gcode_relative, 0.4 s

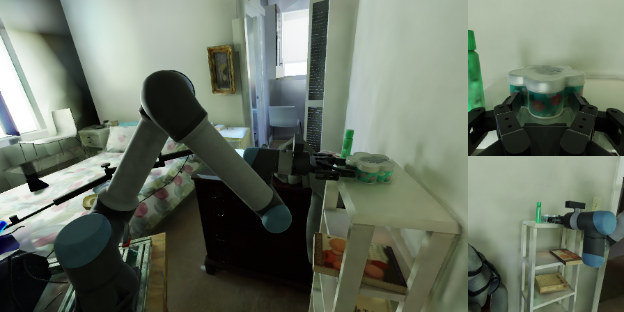R 713 -51 273, 86 -50 -9, -50 -86 0, 64. Camera 272 -501 562, 22 90 -37, 96 -27 -9

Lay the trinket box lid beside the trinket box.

G91 G1 X-6.9 Y4.9 Z25.3 A0.0 B0.1 C-1.0 S64.3
